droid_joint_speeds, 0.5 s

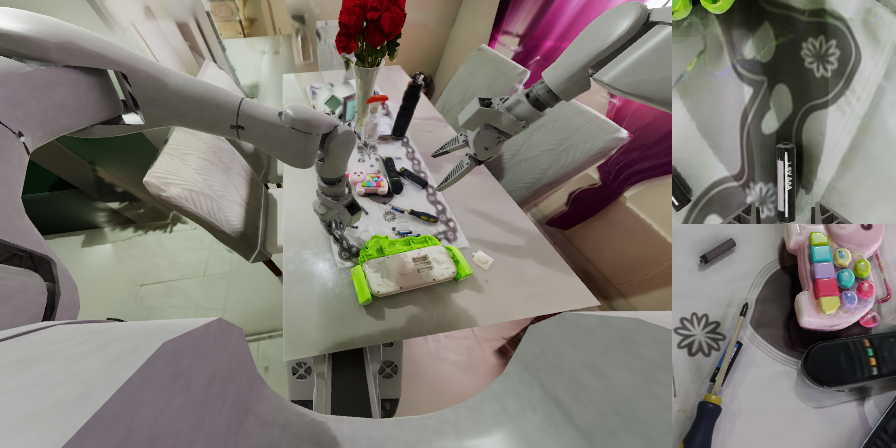R joints -16 -82 -27 -115 17 -34 78, 487 -291 172, 17 35 -92, 98 -13 14, 119. L joints -42 33 113 -125 -4 40 -66, 366 34 37, 0 1 -100, -62 78 1, 25. Base. Head 0 58. Camera 47 24 588, 52 0 -85, -1 -100 -1

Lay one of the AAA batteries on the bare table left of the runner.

[0.00, 0.00, 0.00, 0.00, 0.00, 0.00, 0.00, 0.01, -0.05, -0.08, 0.14, 0.06, -0.10, -0.02, 0.17, 0.95, 0.000, 0.000, 0.000, 0.00, 0.00]
